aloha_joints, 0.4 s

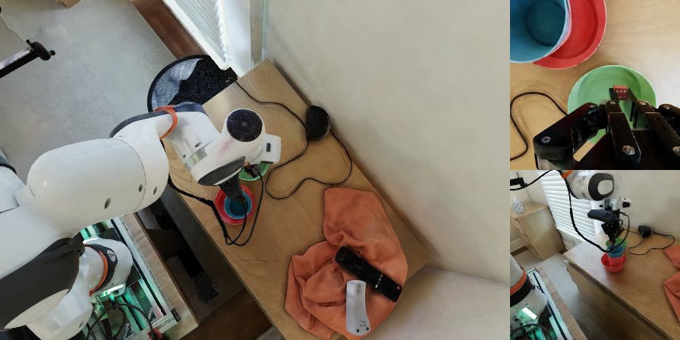R joints 7 11 -3 -140 2 148 -5, 472 34 76, -7 0 -100, -12 99 1, 14. Camera 408 -140 1065, 9 14 -99, 85 -53 0
[0.118, 0.193, -0.046, -2.436, 0.031, 2.587, -0.079, 0.16]

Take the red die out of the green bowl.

[0.165, 0.033, -0.021, -2.638, 0.003, 2.612, 0.011, 0.00]
